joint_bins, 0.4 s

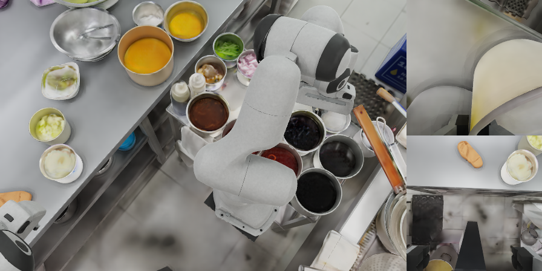R joints 1 -39 0 -159 -1 120 44, -326 -233 357, 0 1 -100, -4 100 1, 78. L joints -69 45 -22 -123 7 137 17, 61 666 1, 19 -45 -87, 92 39 0, 7. Camera 31 27 1306, -18 23 -96, 78 62 0

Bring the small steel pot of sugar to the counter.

128 128 128 128 128 128 128 255 147 115 117 127 122 117 143 0
